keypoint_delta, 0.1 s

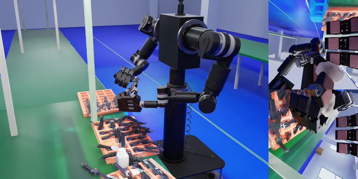R -53 667 1867, 59 18 -79, -67 -42 -61, 62, tips -27 91 161, -21 154 180, -25 176 156, -23 197 129. L -46 693 1857, -47 -74 47, 51 -67 -54, 30, tips -21 -99 158, -33 -129 147, -40 -149 123, -39 -166 96. Camera 945, 0 34 94, 100 0 0

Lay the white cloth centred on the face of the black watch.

R498495505502502502496498496t500500500i504506505m504506505r504506505 L497508486499507513504502505t499500500i500500500m500501499r500501499
